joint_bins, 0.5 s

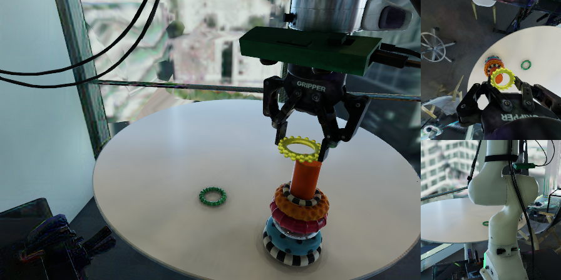R joints -6 9 -20 -117 5 125 -36, 524 -239 213, 0 2 -100, -15 99 2, 66. Camera 191 -426 417, 56 68 -47, 77 -63 0

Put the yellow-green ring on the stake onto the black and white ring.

127 129 128 127 128 129 127 76
